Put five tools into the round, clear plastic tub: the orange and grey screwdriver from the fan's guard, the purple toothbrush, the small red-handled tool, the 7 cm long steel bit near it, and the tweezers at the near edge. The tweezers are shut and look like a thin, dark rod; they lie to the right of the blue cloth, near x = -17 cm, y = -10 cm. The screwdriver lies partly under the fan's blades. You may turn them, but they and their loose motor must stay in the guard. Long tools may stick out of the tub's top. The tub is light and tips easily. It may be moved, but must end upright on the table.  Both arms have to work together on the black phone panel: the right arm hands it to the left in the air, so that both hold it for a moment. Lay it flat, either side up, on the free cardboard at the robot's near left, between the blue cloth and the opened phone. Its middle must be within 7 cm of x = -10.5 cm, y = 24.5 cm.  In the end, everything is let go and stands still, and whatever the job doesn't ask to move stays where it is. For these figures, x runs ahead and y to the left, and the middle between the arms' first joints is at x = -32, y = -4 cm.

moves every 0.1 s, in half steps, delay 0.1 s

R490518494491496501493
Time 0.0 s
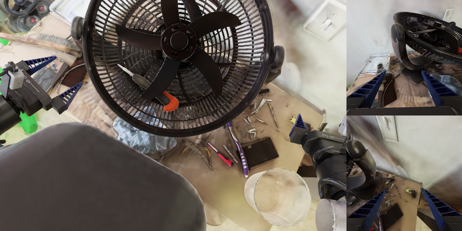C578 R593665286519558579597500477104e565636171 L432666319567527569572500430104e359605223

R480534489479492500493
R466558481466488501484
R456572477457486502487
R452580473453484502481
R453580474453482502487
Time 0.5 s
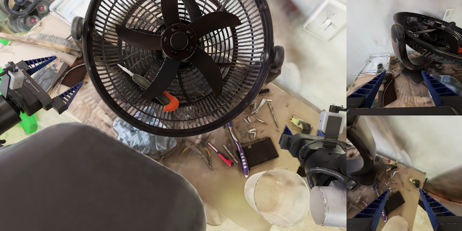C578 R584681280511580559599496488080e570634178 L432666319567527569572500430104e359605223

R453580474454484504481
R452580473455484506486
R448578475456482507481
R446578476455482506487
R448560482462484502486
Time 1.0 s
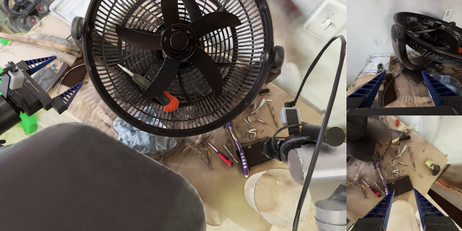C578 R572702273500598522600499504050e573634195 L432666319567527569572500430104e359605223

R450546485469482499492
R463528492480486498494e502494547
R475516496486492499500e507486535
R493506500495496499500
hold
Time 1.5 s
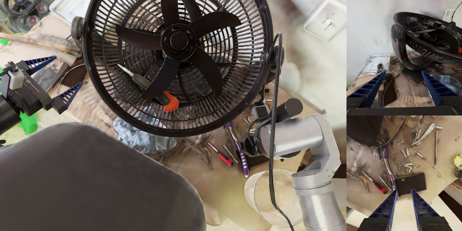C578 R563708270500600505599499514041e572635206 L432666319567527569572500430104e359605223

hold
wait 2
R476512486500494500500
R452524473500486500500
R452538473498486501495
R465544483498492501495
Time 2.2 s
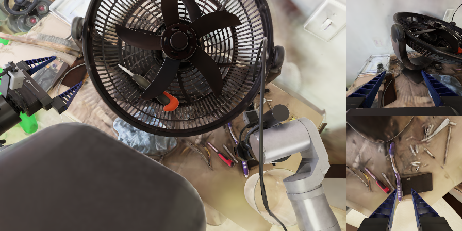C578 R557713267500600505598499520039e572636205 L432666319567527569572500430104e359605223

R484534493e500500500
R494524497e505494501
R503508501500500500463
R500502500500500500463
R495502499501500502478
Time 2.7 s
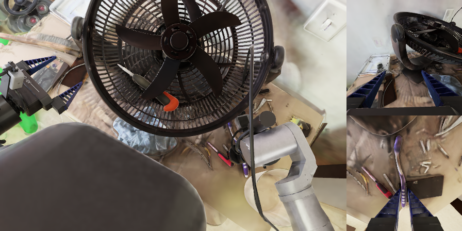C578 R555717266499600505598500522016e571637204 L432666319567527569572500430104e359605223

R502498499500500500485
R501496497500500500485
R499496498500500500485
hold
hold
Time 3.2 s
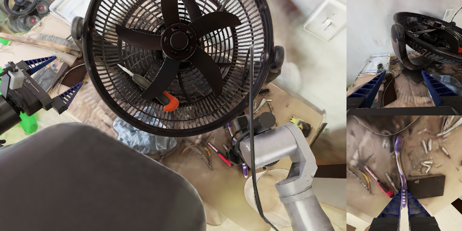C578 R555717266499600505598500522016e571637204 L432666319567527569572500430104e359605223

hold
R496482505
R490464510497504499490
R495458512495522499490
R502466508490538499490
R508462498482544501490e512474541
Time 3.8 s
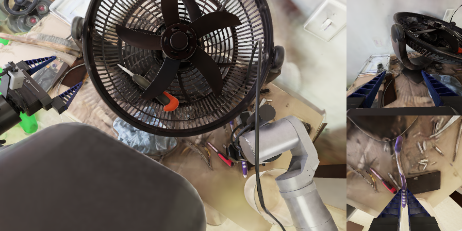C578 R554710266501600500600499506016e572635209 L432666319567527569572500430104e359605223

R509456492478546501490e518462547
R510430481472540500490
R498408469468536505490
R494388469472526507490
R498380464473514506490
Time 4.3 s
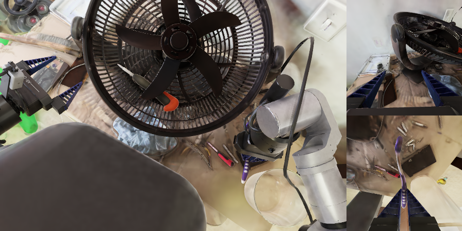C578 R553691259492597475596501471016e576623218 L432666319567527569572500430104e359605223

R512382449474504503490
R525388439474498503490e533374502
R534400427475494505490
R541408423475492505490
R545418414471492505490
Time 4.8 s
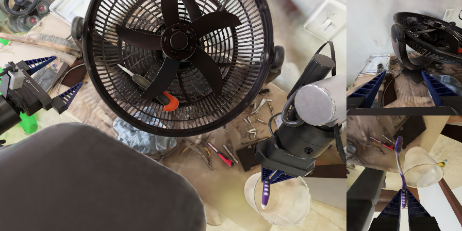C578 R558663242486587453596500473016e584595219 L432666319567527569572500430104e359605223

R547426413471492505490
R540450421471496505490
R534468434472496504490
R524484454479498503490
R517492469487500501490
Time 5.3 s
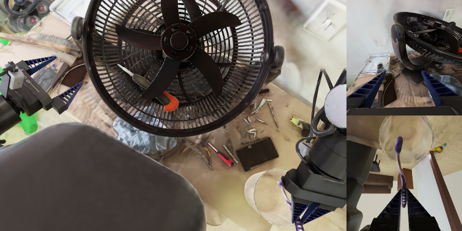C578 R567652223485573433597500478016e584578216 L432666319567527569572500430104e359605223

R508498486494500501490
hold
hold
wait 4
R501526502498498501490
R501552502496498500490
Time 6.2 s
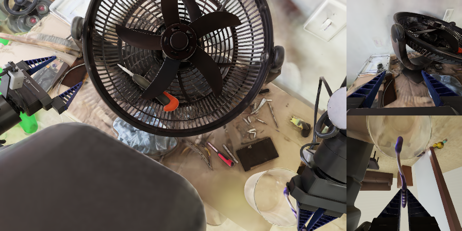C578 R568653222485571431598500479016e583580220 L432666319567527569572500430104e359605223

R503584510483500503490
R507602519475500505490
R505606516477502504490
R505596509483502503490
R505574504491502501490
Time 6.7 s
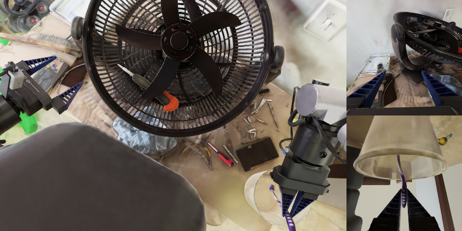C578 R569677226483558421598501480016e578596233 L432666319567527569572500430104e359605223

R502558499
R503538498
R501526497
R502512499499500498525
R501504497500500500525
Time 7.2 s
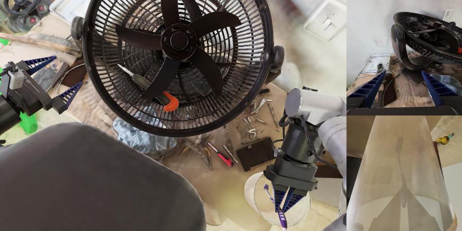C578 R569685226483557420598500479020e574606238 L432666319567527569572500430104e359605223

R502500499500500500520
hold
hold
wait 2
R504476514508500498500
R506452531519500496500
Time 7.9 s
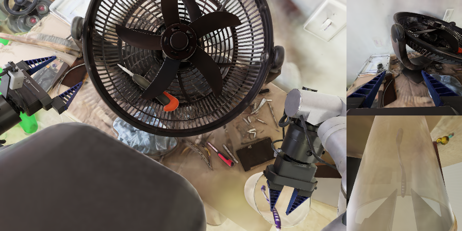C578 R569684226483558420598499479039e575603237 L432666319567527569572500430104e359605223

R514436559530506492500
R514432575535510489500
R519460588534522483507
R520490595531532482507
R523512595531540482509
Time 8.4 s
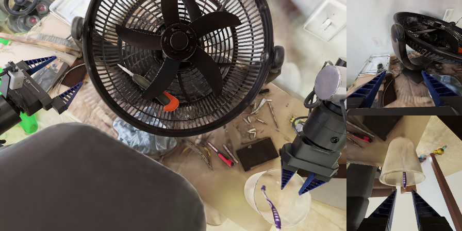C578 R574673245482579442593495464046e579591233 L432666319567527569572500430104e359605223

R524518597532540484506
R518536582530540485509
R511552570529544486506
R503570549523546489513
R496580537522546490511
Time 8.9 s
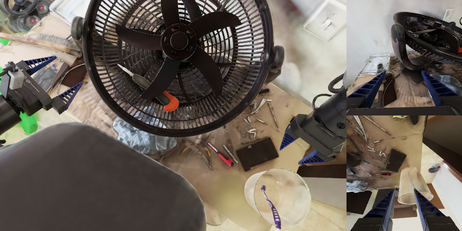C578 R578684265478594473571497430060e580592231 L432666319567527569572500430104e359605223

R493586525516546488521
R496586521513546486516
R502588511510544485522
R507586500506542487514
R504574495503522494508
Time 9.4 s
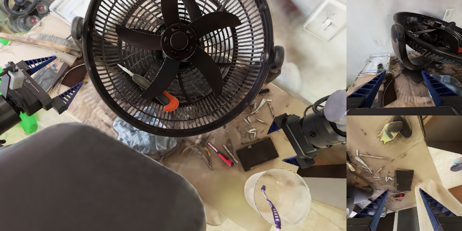C578 R579706271483598493536500407093e582599226 L432666319567527569572500430104e359605223

R500566496
R501546497
R502530499
R502514503
R501504502
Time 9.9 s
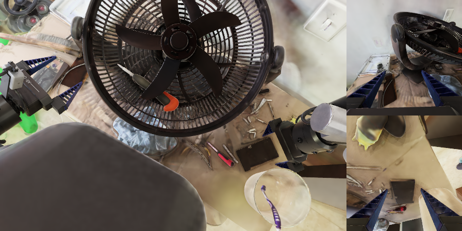C578 R578716270484598493535499406094e580605226 L432666319567527569572500430104e359605223

hold
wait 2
R498504501
R496510500500498500500
R493512500498496501500
R495510499500496500500
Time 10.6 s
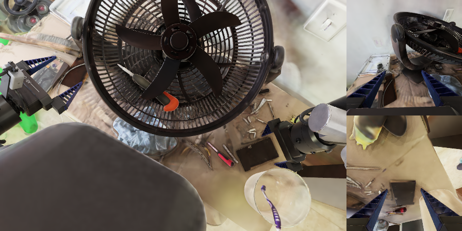C578 R578718270484598493536499407094e580606227 L432666319567527569572500430104e359605223

R497508499
R499510498
R499510498
R500510500
R500500500
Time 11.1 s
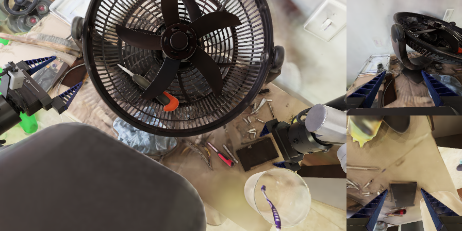C578 R577719270484598493537500407095e580607227 L432666319567527569572500430104e359605223

hold
R500498500
hold
R500500500500500500460
R502498499500500500460
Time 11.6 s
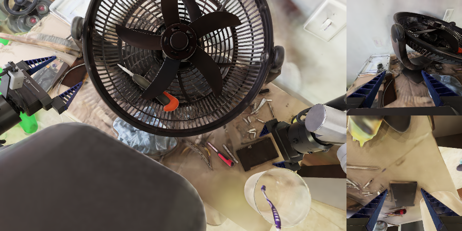C578 R577719270484598493537500407082e580607227 L432666319567527569572500430104e359605223

R502498499500500500460
R500498500500500500460
R498500501500500500460
R500500500500500500460
hold
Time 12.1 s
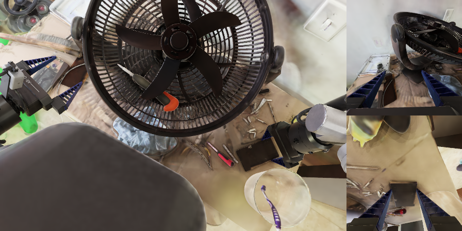C578 R577719270484598493537500407069e580606227 L432666319567527569572500430104e358602225

R500480500 L505488493500510500500
R500458500 L512474484499518503500
R486422508499504505490 L517456474500532504500
R469400514495506512490 L524440465499542503500
R452388509497508511490 L527438463499544505500
R441390495497512511490 L530438464499544505500
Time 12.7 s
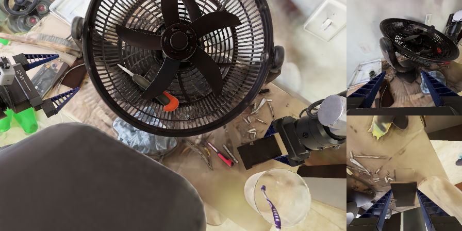C578 R572699271478597492532499405069e583596223 L437654312584529547549501413104e355587237

R433392481497512511490 L535440466499546505500
R433394476499514510490 L536444467498546508500
R430396476501514509490 L548452472499544510500
R426396476500516507490 L560460477500544512500
R416402491500522504490e502464455 L575470477501546513500
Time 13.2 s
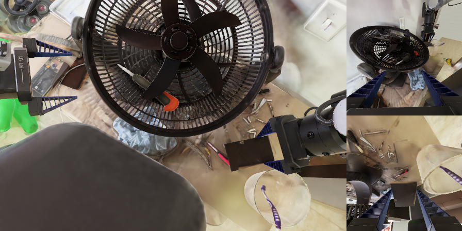C578 R555672265469595494517499401069e585582212 L449641304593536510511500401104e357570256

R412410505502526503490e500470468 L585480479502546515500
R406424525504530500490 L595486477505542516495
R401432541504536495490 L602488476506540518495
R397440550503538494490 L602488469506536518500
R399444554500538493490 L601488467508532518500
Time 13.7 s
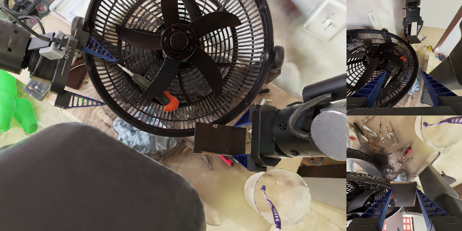C578 R531654272470595505482499402069e584573211 L472638298584550478475500403099e365569281

R412452547499532494490 L584488470506524515500
R423458542500526496490e474484563 L571488475506520510500
R448470530501518497490e480494546 L548492484505514509500
R464480518501510497490 L534492487505510504500
R485490511499506498490 L516494495
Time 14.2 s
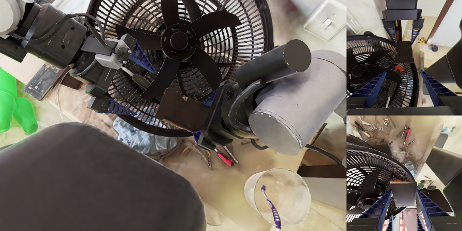C578 R515645280475596509460499408069e579569223 L488637292574560468461500408099e375573298

R494496506 L506496499
hold
hold
hold
L513508495
L524520490
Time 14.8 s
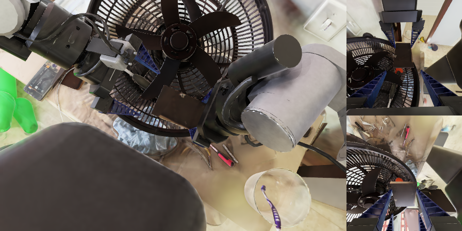C578 R514644281476597509460499408069e578568225 L490637292573560468460501408099e378574301

L532528484498500501492
L536532482498500501492
L528524484500502500494
L516516488
L507506496500500500460
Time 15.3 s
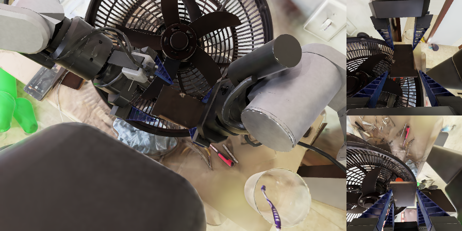C578 R514644281476597509460499408069e578568225 L497643289573560468459500409090e384576307

L502500499500500500460
L500500500500500500460
L500500500500500500460
L500500500500500500460
L500500500500500500460
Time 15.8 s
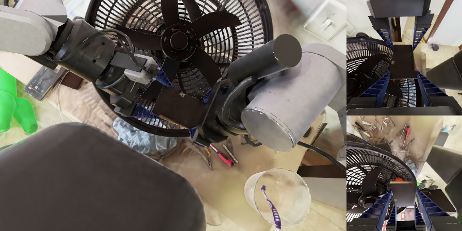C578 R514644281476597510460499408069e578568225 L497643289573560468459500409072e385577307

hold
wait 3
R500500500500500500527
R500500500500500500527
R500500500500500500523
R500500500500500500505
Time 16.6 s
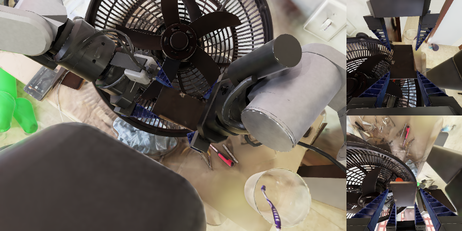C578 R514644281476597509460499409094e578568224 L497643289573560468459500409072e383576306

hold
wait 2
R510498494 L472496504499496498490
R521494488 L443492510498492497490
R542490476 L407488515498488497490
R554486469 L385486516497488495490
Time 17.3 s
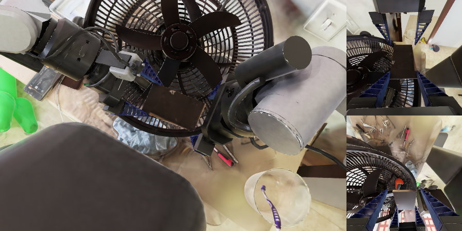C578 R518643279475596509460499408094e580569221 L487641290576558471463501407072e375573296

R562508467500488496492 L377486518497486495490
R560532468498476492492 L378488520495484496490
R561544465495472491488 L378492520495484496490
R561544465494472490492 L377494523497484495490
R561544465492472491487 L377500523497482495490
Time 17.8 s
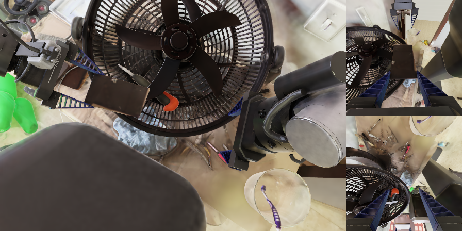C578 R533649270480598503479499402081e583571212 L455637295582553478474501403072e361565268

R559546466492472491491 L379506522497482495490
R562546467494474490487 L379514522497480495490
R559544466492472491491e509526488 L380520524499480494490
R559544466492472491488e508528491 L395536522498482497490
R555544468492472491492 L409550518499482498490
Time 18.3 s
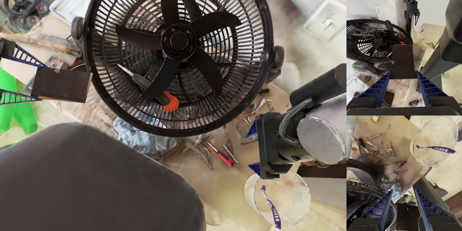C578 R548661262490599493506493400061e585576209 L425642300587549491490501401072e358566255

R555544468494474490488 L437570511498486501490
R557544467494474490492 L457586509497488502490
R551540468497476490490 L481602507498490504490
R546534471498478492494 L495616503499492505490
R534528478500482496494 L507610500499496505490
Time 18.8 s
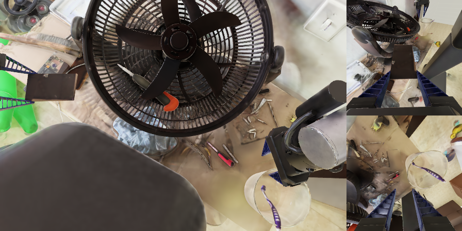C578 R561671255501599488529489405045e586579207 L416665303586550500500501400072e356574262

R528524481502486496500 L508600502499496505490
R520516486501492497500 L508580502
R513510490499494498500 L508568502
R507506496 L511564507
R503504498 L515566510
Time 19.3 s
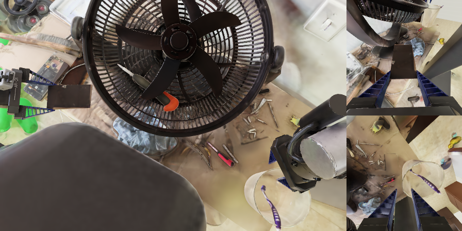C578 R566674252503599489536489407042e586580205 L418686304585553501501500400072e356588272

L517566509
L518568511
L514554508
L509538508
L505518504
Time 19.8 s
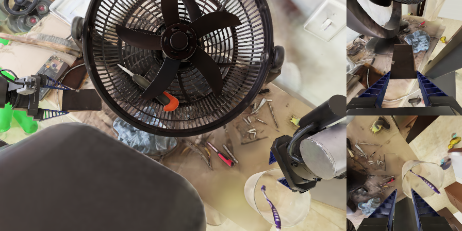C578 R566674252503599489536489407042e586580205 L421700306585553501502500400072e356603272

L503506501
hold
hold
R496512500500500500492 L503520501
R491524501500500500492 L504540502
R490538499500500500493 L506554503
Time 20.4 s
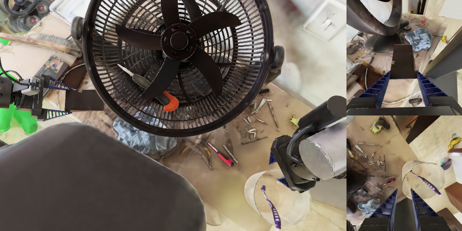C578 R565677252504599489536489407035e586581205 L422705306585553501502500400072e357608272

R495546499 L506562503
R495544496 L504548502
R498536497 L501530502
R499522498 L501516502
R499514498 L502512499
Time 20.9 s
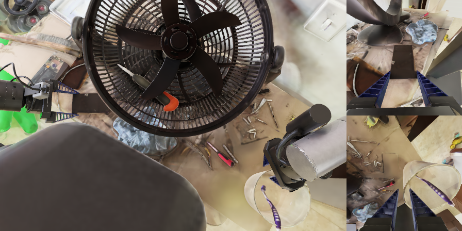C578 R565686252504599489536489407032e587585207 L423716307585553502502500400072e360619272

R498506501500500500468 L499504498500500500519
R497502499500500500468 L501500497500500500519
R498500501500502500482 L501498497500500500516
hold
hold
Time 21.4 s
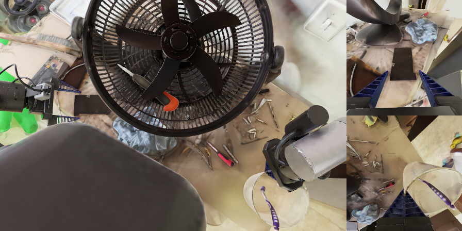C578 R565687252504599490536489407002e587585207 L423716307585552502502500400089e361619271

hold
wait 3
R498482501 L493478500
R500466500 L486456499
R515462530 L469422499
R528468556 L459398496
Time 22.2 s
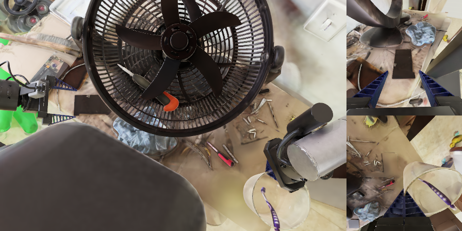C578 R565682253503599488536488407002e586585210 L420707307585553502502500400089e358610272

R540480585 L455392494
R549492596 L456396491
R550496603 L464420493
R551496600 L473442493
R540506581e476536562 L483464494
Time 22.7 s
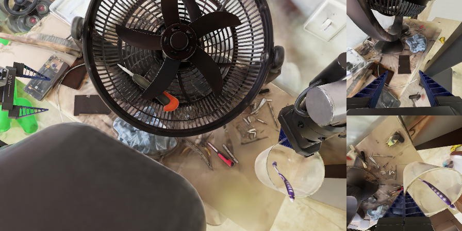C578 R575680276503599489537489408002e583588223 L410684307585552502502501400089e356588273

R531516558e479538547 L490478494
R516528528 L496490498
R509530508 L499496498
R504522500
R503516498
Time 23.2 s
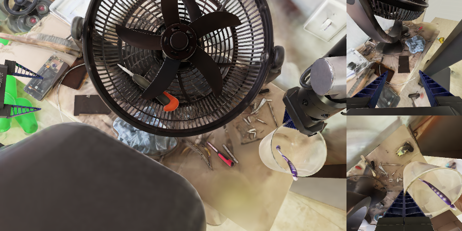C578 R579686284503599489535489407002e579594231 L408681306585553502502500400089e357583274

R504506500500498500525
R504502500500498500525
R503498501499500498517
hold
hold
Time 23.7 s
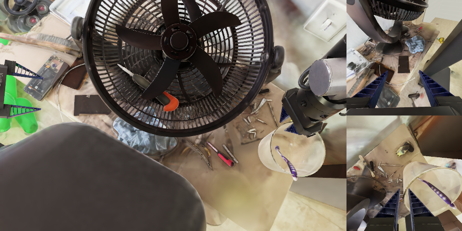C578 R579687284503599489536489407025e579595232 L408681306585553502502500400089e357583274

R504500500
R504500500
hold
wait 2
R500472500
R500444500
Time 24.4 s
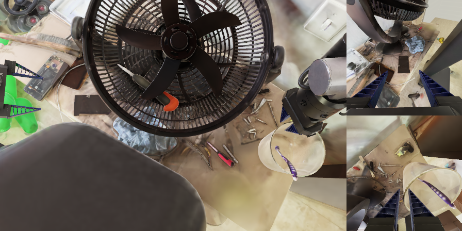C578 R579685283504599488536488407025e580594231 L408681306585553502502500400089e357583274

R485438497508486498500
R470448492510474494500
R454466485514462492500
R447478484517456490500
R442490480517452490500
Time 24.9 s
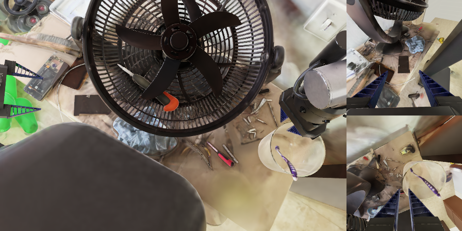C578 R573674281512599500556493418025e583587223 L408681306585553502502500400089e357583274

R442496480518452492500
R445504477517454493500
R447512473517454493500e513508458
R453522472518454494500e513516455
R456528472517454497500
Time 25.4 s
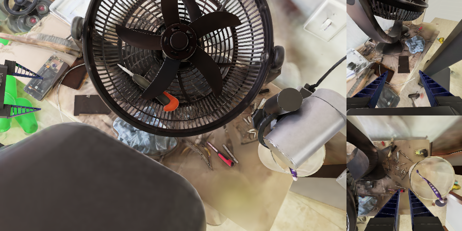C578 R560675277516596523585499447025e586585213 L408681306585553502502500400089e357583274

R463536468516454495500
R468542465516456495500
R472546461517456497500
R475548461516456500500
R474552459515456503500
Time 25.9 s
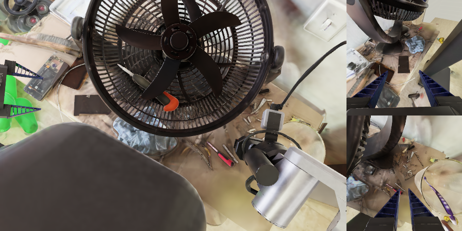C578 R553684271506589544599500486025e587588199 L408681306585553502502500400089e357583274

R475552461518458503500
R478552457517458506500
R480552458517458506500
R490552462516460504500
R490554462516458504500
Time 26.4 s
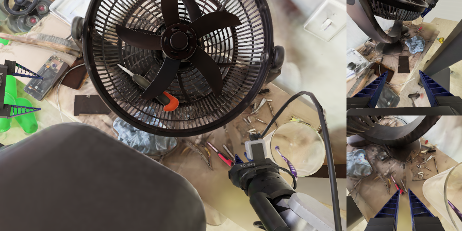C578 R547696264482579558596502527025e587591186 L408681306585553502502500400089e357583274

R499550470516458504500
R504550475516460504500
R504548491511476503500
R503550501505490501500
R495534507
